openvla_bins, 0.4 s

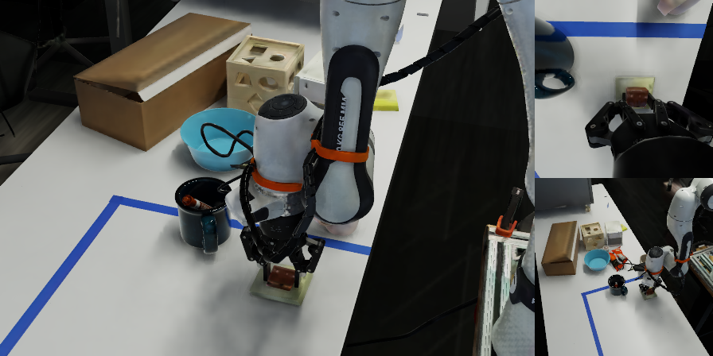R 25 169 1271, 1 80 60, 96 17 -24, 47. Camera 920, 0 -80 -60

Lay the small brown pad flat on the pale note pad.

128 128 128 128 128 128 22
